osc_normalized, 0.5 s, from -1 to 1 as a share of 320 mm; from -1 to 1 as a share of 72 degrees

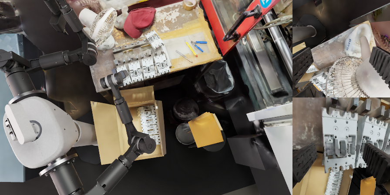R 468 135 139, 35 28 -90, 94 -16 32, 67. L 341 501 292, -1 -2 -100, 65 76 -2, 80. Camera 413 -279 1342, 10 17 -98, 86 -51 0

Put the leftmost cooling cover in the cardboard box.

[-0.006, 0.006, -0.052, 0.001, 0.000, -0.005, -0.64, 0.000, 0.000, 0.000, 0.000, 0.000, 0.000, -1.00]
